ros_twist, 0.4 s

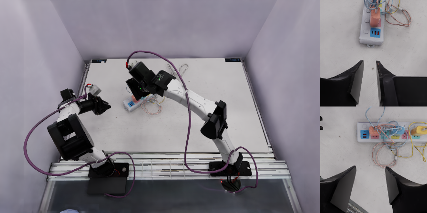R 328 134 238, 55 43 -72, 61 -79 -1, 54. L 321 328 133, 58 -71 -40, -73 -67 12, 24. Camera -182 25 946, 51 2 -86, -1 -100 -2

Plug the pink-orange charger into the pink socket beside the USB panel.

right_twist: {linear: {x: -0.015, y: -0.022, z: 0.022}, angular: {x: -0.01, y: -0.02, z: -0.02}}
right_gripper: {position: 0.055}
left_twist: {linear: {x: 0.000, y: 0.001, z: 0.003}, angular: {x: 0.00, y: 0.02, z: -0.01}}
left_gripper: {position: 0.025}
